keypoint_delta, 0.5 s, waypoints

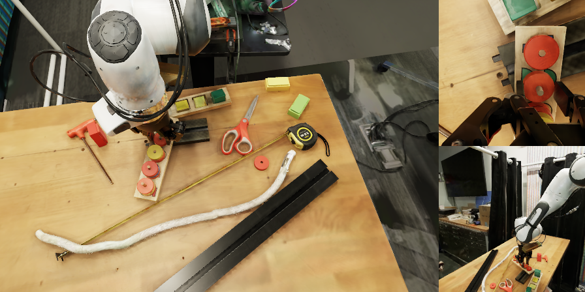R -137 597 319, -2 99 10, 98 4 -20, 35. Camera 642, 1 89 45, 100 -1 0

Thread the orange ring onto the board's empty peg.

R500500500487500502513501497
